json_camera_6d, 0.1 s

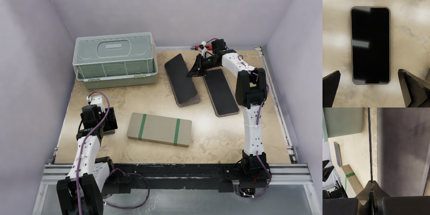R 146 -176 1089, -82 12 56, 57 26 78, 2. L -277 78 989, -12 -23 96, 98 -19 7, 92. Camera 966, -3 -48 -88
{"right": {"position": [0.146, -0.176, 1.089], "rotation": [0.049, -0.957, 0.286, 0.569, 0.262, 0.780], "gripper": 0.002}, "left": {"position": [-0.277, 0.078, 0.989], "rotation": [-0.163, -0.954, -0.252, 0.980, -0.187, 0.073], "gripper": 0.092}}

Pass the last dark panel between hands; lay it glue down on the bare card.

{"right": {"position": [0.146, -0.174, 1.087], "rotation": [0.041, -0.955, 0.293, 0.566, 0.264, 0.781], "gripper": 0.000}, "left": {"position": [-0.276, 0.080, 0.990], "rotation": [-0.167, -0.955, -0.245, 0.980, -0.189, 0.067], "gripper": 0.093}}
